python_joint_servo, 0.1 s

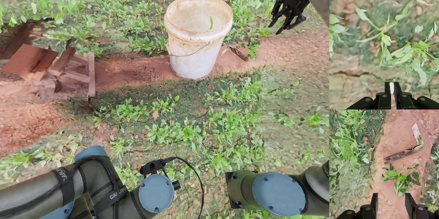R joints -95 -115 -71 -86 93 -118, 645 -508 248, -4 8 -100, 92 39 -1, 45. L joints -148 -74 -148 -47 85 -77, 12 10 54, -4 -7 -100, 32 -95 5, 10. Camera 63 18 752, 39 -4 -92, -5 -100 2
right.servo_j([-1.666, -2.009, -1.241, -1.508, 1.620, -2.067])
right.gripper.move(0.045)
left.servo_j([-2.591, -1.288, -2.583, -0.828, 1.480, -1.345])
left.gripper.move(0.010)

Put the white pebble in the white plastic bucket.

right.gripper.move(0.046)
left.servo_j([-2.560, -1.170, -2.453, -1.071, 1.501, -1.242])
left.gripper.move(0.000)
